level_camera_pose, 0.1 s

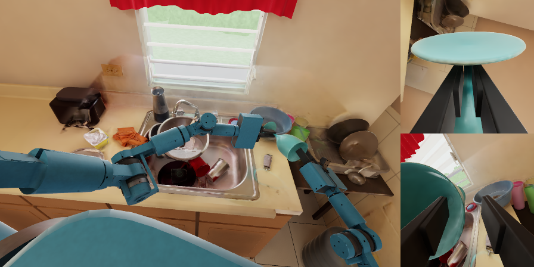R 401 541 451, -20 0 98, 85 49 18, 35. L 314 551 564, 98 17 11, 14 -95 27, 9. Base. Head 22 45. Camera 765, 2 70 71, 100 -3 0
R600635363480500598585549518035 L578638391598517511514405527009 B500500500 E500500

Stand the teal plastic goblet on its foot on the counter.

R600635363480500598585549518000 L578638391598517511514405527000 E499500
